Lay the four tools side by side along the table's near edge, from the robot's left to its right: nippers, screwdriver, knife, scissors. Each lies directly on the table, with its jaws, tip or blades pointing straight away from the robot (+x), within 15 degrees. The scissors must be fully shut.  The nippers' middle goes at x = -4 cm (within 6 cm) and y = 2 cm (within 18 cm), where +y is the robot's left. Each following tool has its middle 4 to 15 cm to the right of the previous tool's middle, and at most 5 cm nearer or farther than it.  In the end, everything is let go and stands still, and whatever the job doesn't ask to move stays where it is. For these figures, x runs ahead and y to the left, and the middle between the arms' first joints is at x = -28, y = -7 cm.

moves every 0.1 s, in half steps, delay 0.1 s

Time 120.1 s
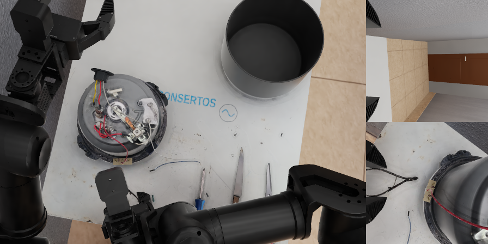C578 R473739256486593534596503529044e566682246 L457683352529527592595501470095e428709230

R540498494491534498490e497440539
R538496495493534497490e491440538
R538496495494534499490
R538498495494534499490
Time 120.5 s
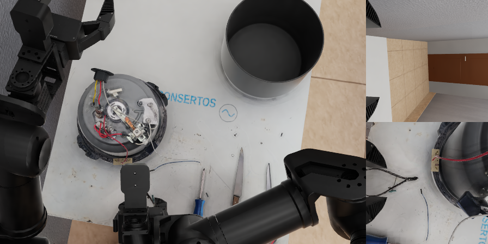C578 R481738255496595530600504502044e565671254 L457683352529527592595501470095e428709230

R538498495493534497490e481454526
R535498493495534497490e474456523
R534500495497532496490
R526510495497524496490
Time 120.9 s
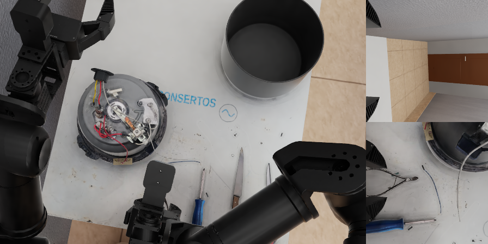C578 R489738254505597525597502475044e562664258 L457683352529527592595501470095e428709230

R519520494498520498490e483492505
R509530494498512498490e479494506
R504534497
R500534498
